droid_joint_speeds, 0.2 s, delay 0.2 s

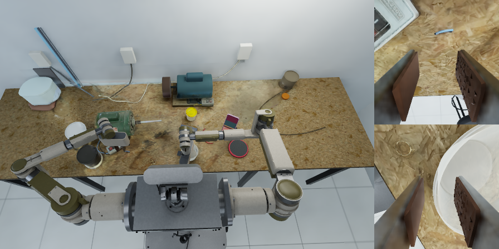R joints -20 87 -95 63 92 19, 308 -37 66, 12 -3 -99, 95 -30 12, 28. L joints 13 32 -117 -83 86 -56, 376 368 93, -8 0 -100, -6 -100 0, 34. Camera -100 -39 1272, 47 0 -88, -3 -100 -2

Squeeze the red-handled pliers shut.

[0.18, 0.00, -0.05, 0.18, 0.01, 0.05, 0.67, 0.00, 0.00, 0.00, 0.00, 0.00, 0.00, 0.60]
